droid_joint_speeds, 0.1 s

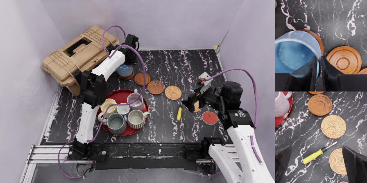R joints -1 40 37 -29 -37 -20, 233 -217 203, 69 59 -42, 64 -76 0, 91. L joints -26 134 122 -42 -13 -20, 529 81 115, 62 -5 -78, -2 -100 4, 6. Camera -126 22 852, 51 2 -86, 0 -100 -3

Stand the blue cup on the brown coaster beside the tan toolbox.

[0.00, 0.00, 0.00, 0.00, 0.00, 0.00, 0.00, 0.00, 0.01, -0.14, 0.14, 0.00, 0.01, 1.00]
